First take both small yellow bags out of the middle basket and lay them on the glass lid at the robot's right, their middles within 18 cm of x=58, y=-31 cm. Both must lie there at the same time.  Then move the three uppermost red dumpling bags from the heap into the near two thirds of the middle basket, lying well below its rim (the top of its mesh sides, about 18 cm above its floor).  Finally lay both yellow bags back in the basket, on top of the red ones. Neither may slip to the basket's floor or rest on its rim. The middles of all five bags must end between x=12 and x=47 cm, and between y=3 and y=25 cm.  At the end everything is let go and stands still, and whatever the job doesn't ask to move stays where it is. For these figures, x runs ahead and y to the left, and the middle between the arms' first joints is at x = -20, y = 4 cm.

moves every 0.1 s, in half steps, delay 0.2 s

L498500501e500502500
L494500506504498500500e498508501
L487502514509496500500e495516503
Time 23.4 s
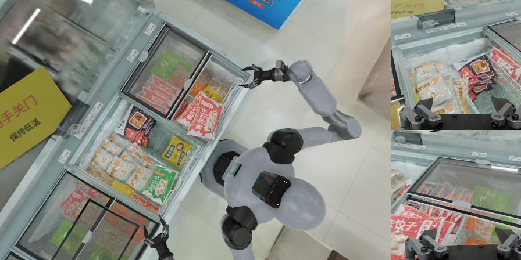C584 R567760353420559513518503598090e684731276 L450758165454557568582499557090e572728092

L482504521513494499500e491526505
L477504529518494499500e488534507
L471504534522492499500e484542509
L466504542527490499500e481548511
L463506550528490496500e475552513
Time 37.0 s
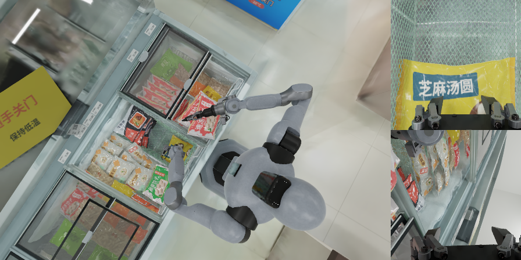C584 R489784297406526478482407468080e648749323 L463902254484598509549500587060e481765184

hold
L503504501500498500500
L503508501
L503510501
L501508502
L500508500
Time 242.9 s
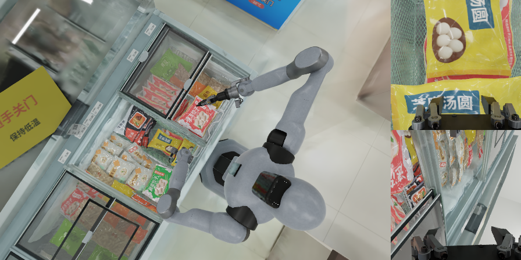C584 R509785320408530475481410460079e629686341 L480887248488599507549500587059e473754176

L491444500
L482414508
L482402512
L484392509502502499500
L486388503499504498500
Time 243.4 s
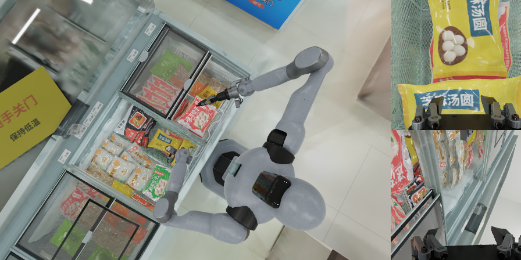C584 R509785320408530475481410460079e629686341 L479878247488599506549500587059e470750173

L484382500499504498500
L486380499501506497500
L485378497501506497500
L485378497501506497500
L483378498501506497500
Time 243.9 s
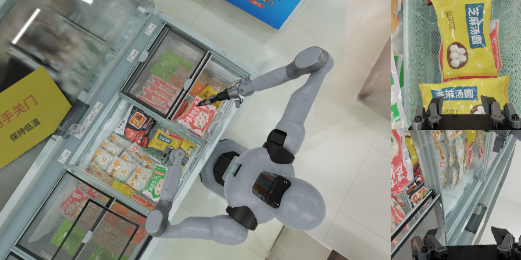C584 R509785320408530475481410460079e629686341 L475851246491599505551501586059e464735165

L481378494499504498500
L485400497499504498500
L488426502
L493464499
L496486500e498482496
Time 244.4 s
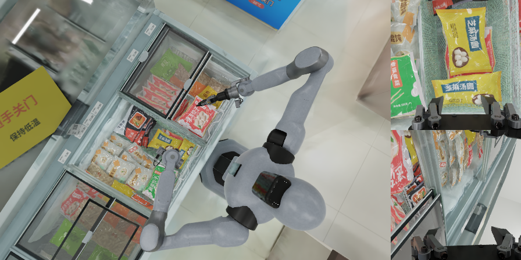C584 R509785320408530475481410460079e629686341 L472821244494600503555500584059e461720158

Le498486501
hold
hold
hold
hold
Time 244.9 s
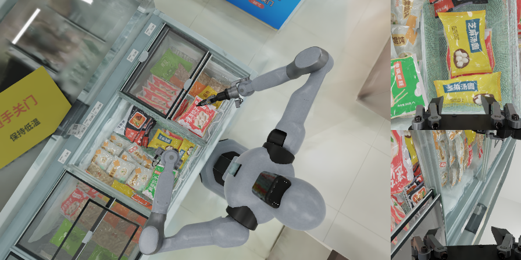C584 R509785320408530475481410460079e629686341 L471817244494600503555500583059e461717157

hold
hold
hold
hold
hold
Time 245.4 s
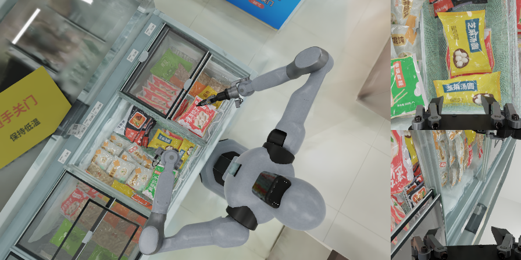C584 R509785320408530475481410460079e629686341 L471817244494600504555500583059e461716157

hold
hold
hold
hold
hold
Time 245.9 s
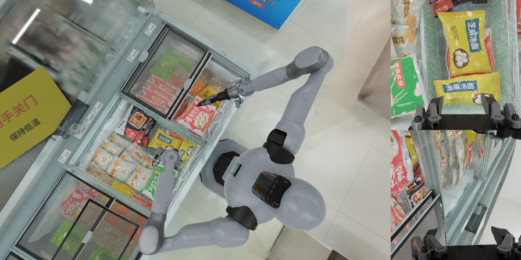C584 R509785320408530475481410460079e629686341 L471817244494600504555500583059e461716157

done
